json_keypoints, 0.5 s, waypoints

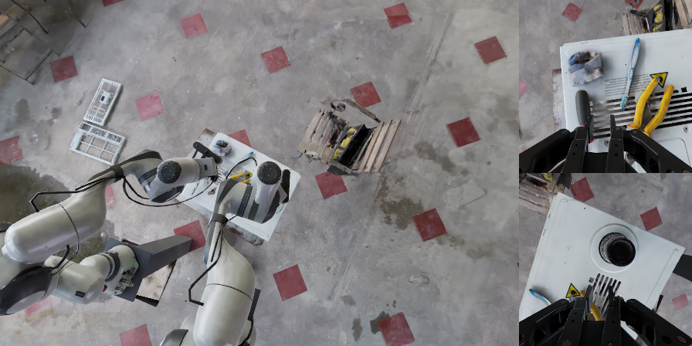R 513 -258 424, -8 4 -100, -97 -23 7, 27. L 536 -29 391, 24 -11 -96, -31 -95 3, 28. Camera 427 -285 1432, 15 5 -99, 31 -95 0
{"right": {"points": [522.5, -263.4, 543.9, 536.0, -253.0, 422.9, 490.6, -263.5, 425.9]}, "left": {"points": [507.0, -16.4, 507.2, 528.6, -52.2, 392.2, 543.4, -6.8, 390.8]}}

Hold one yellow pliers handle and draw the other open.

{"right": {"points": [546.4, -187.7, 501.3, 550.3, -169.2, 380.4, 514.3, -201.0, 383.9]}, "left": {"points": [468.9, -41.8, 476.6, 500.2, -104.8, 376.4, 526.8, -65.3, 371.4]}}
